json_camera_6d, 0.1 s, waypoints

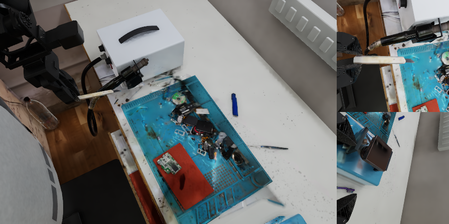R 249 382 381, 48 -27 83, 78 56 -27, 92. L -258 -43 666, 24 45 86, 25 83 -50, 17. Camera 710, 0 -49 -87
{"right": {"position": [0.249, 0.382, 0.381], "rotation": [0.392, -0.781, -0.487, 0.782, 0.561, -0.271], "gripper": 0.092}, "left": {"position": [-0.258, -0.043, 0.666], "rotation": [0.938, -0.336, -0.089, 0.250, 0.829, -0.500], "gripper": 0.017}}

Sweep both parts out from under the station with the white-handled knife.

{"right": {"position": [0.249, 0.382, 0.381], "rotation": [0.392, -0.781, -0.487, 0.782, 0.561, -0.271], "gripper": 0.092}, "left": {"position": [-0.319, -0.091, 0.712], "rotation": [0.910, -0.413, -0.038, 0.350, 0.814, -0.464], "gripper": 0.000}}
